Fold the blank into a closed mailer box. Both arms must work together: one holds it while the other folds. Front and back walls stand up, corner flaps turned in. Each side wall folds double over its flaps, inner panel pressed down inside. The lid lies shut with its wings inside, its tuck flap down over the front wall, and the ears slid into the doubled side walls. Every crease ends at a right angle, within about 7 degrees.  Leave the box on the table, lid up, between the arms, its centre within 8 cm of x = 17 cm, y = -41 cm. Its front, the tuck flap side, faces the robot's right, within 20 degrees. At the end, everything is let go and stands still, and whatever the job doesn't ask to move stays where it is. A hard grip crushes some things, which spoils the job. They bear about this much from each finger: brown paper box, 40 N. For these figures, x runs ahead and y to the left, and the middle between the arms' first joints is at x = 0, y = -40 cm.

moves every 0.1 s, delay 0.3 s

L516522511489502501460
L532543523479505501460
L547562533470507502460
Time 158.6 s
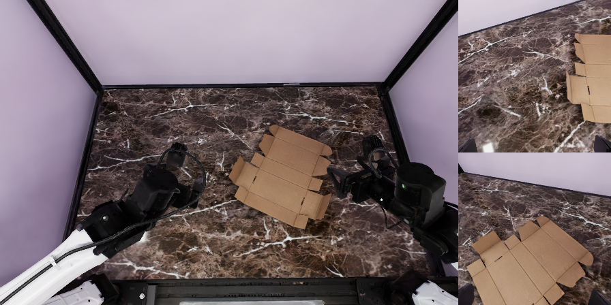C565 R568660315460553575592516537092 L469669313529562573593501463092

L554565536466507500481
L555557532466508497487
L557551530466508495500
L555553528465508496500
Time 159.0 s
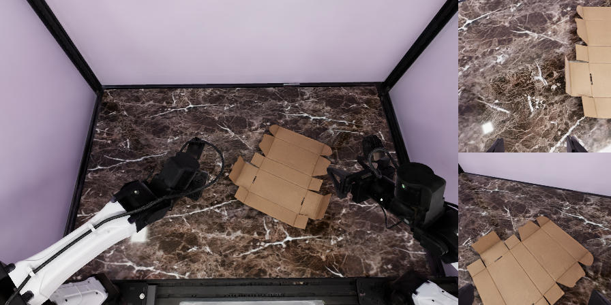C565 R568660315460553575592516537092 L479689322525581553591498459037

L553557525463508498500
L534539511472506498500
L515519495481504499500
L497499482488503500500
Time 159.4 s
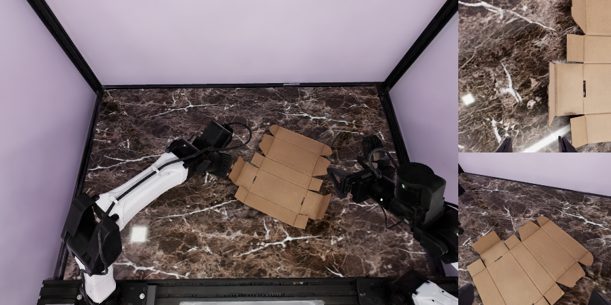C565 R568660315460553575592516537092 L497708336530592524589483457035

L498484487494502498500
L502482495498502497500
L503481498500502497500
L503482500501501497500
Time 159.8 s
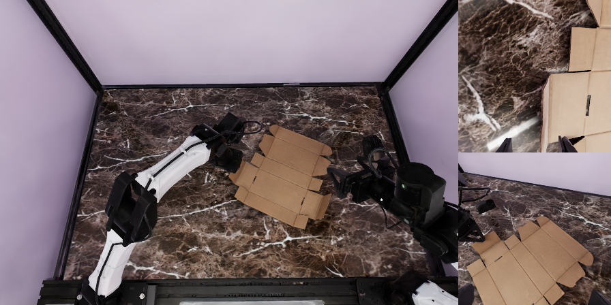C565 R568660315460553575592516537092 L500717335528596508588478459035

L502486501501501497500
L500490501
L500491501
L500493502
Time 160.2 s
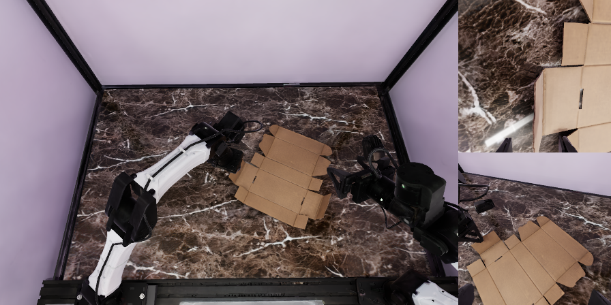C565 R568660315460553575592516537092 L501715335530595506588475459035

L501496502
hold
L501502501
L501502500
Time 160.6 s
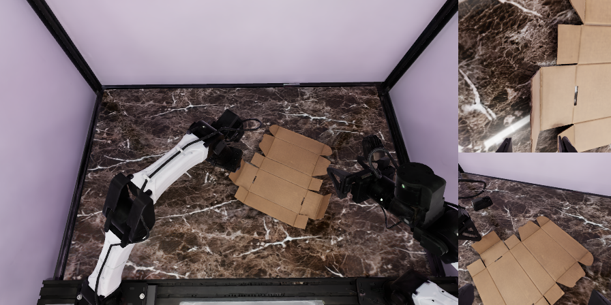C565 R568660315460553575592516537092 L501712335531595507587474458035

L500503500
L500503500
L500503500
L500503500
L500503500
L500502500
L500502500
L505515502
L510529503
L514542504
L515556503499500502500
L510554498497500503500
L506545494496500504500
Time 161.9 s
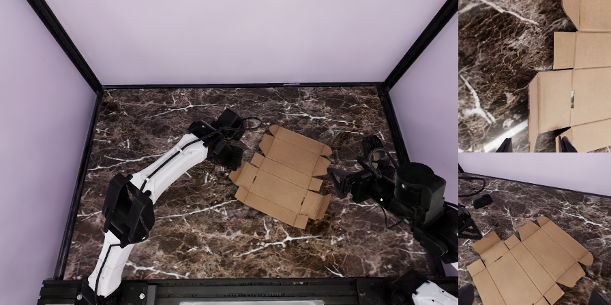C565 R568660315460553575592516537092 L503712337534594510586473457035

L504529493497500504470
L504519495498500503470
L504519494498499503483
L504518494498499503500
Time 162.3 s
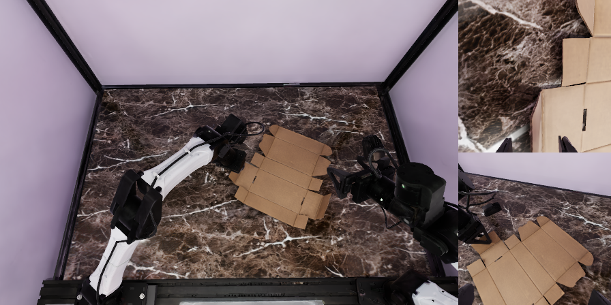C565 R568660315460553575592516537092 L505721338533594509586474457022

L504518494498499503500
L504518494497499503500
L501518487498491506500
L499518481500483508500
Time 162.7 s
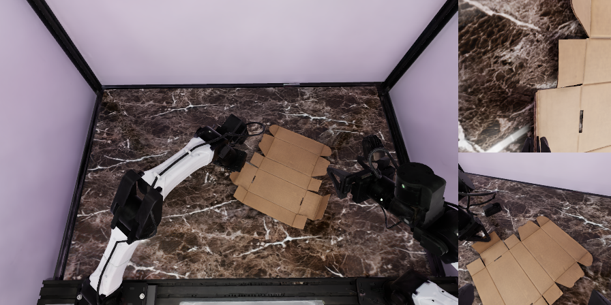C565 R568660315460553575592516537092 L505721337534594509586473456001

L496519466500480510500
L492514454500480509500
L489509447499481509500
L488506449501481508500
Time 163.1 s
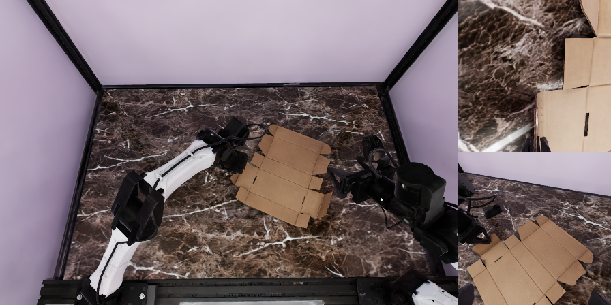C565 R568660315460553575592516537092 L505723335530595513590477463002

L487502453502482506500
L485500454503482505500
L484500453503482505500
L484500452503482505500
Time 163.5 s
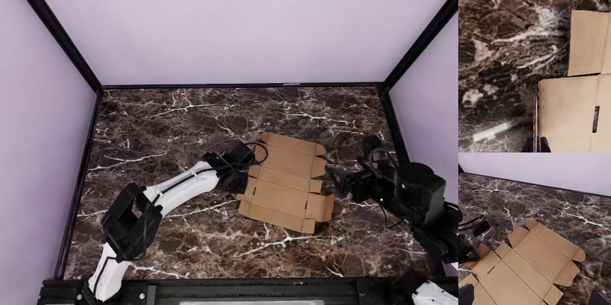C565 R568660315460553575592516537092 L503725317520597514596484475001

L477501449503482506500
L469501445503482506500
L455502462503485505500
L446501482503488504500
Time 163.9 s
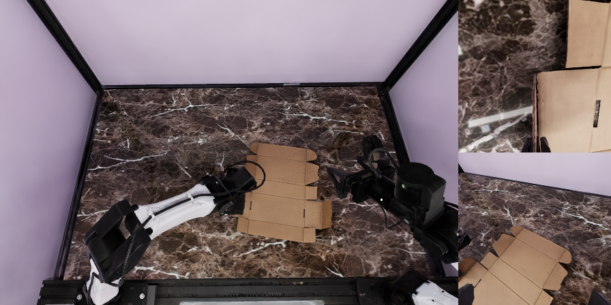C565 R568660315460553575592516537092 L499725301514598516598488487001

L444501500504491502500
L445502508504493502500
L461504507503495503522
L479505505503498503522
